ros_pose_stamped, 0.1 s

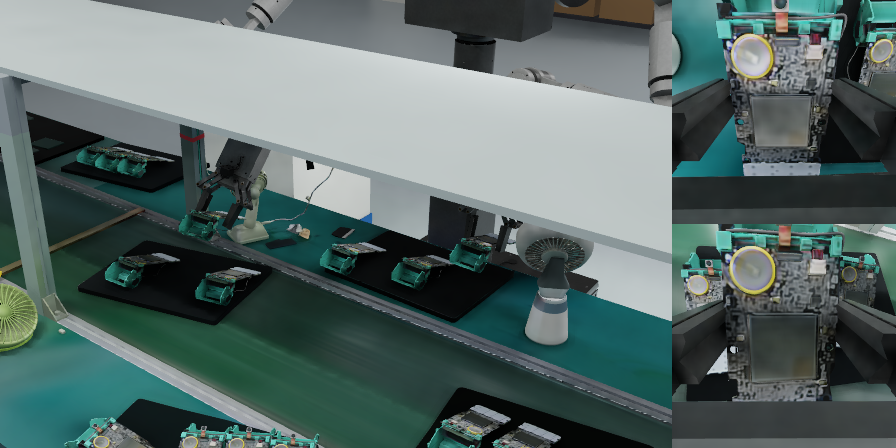R 616 -263 139, 65 -3 -76, 13 -98 15, 65. L 325 260 125, 25 -2 -97, -3 -100 1, 65. Camera 1783 984 934, -71 -55 -43, -61 79 0
right_pose: {position: {x: 0.6161, y: -0.2632, z: 0.1389}, orientation: {x: 0.933, y: 0.089, z: 0.344, w: 0.049}}
right_gripper: {position: 0.0648}
left_pose: {position: {x: 0.3249, y: 0.2600, z: 0.1252}, orientation: {x: 0.992, y: -0.015, z: 0.126, w: 0.007}}
left_gripper: {position: 0.0646}

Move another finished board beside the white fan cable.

right_pose: {position: {x: 0.5733, y: -0.2363, z: 0.1622}, orientation: {x: 0.927, y: 0.073, z: 0.364, w: 0.050}}
right_gripper: {position: 0.0541}
left_pose: {position: {x: 0.3200, y: 0.2842, z: 0.1287}, orientation: {x: 0.994, y: -0.003, z: 0.105, w: 0.003}}
left_gripper: {position: 0.0545}
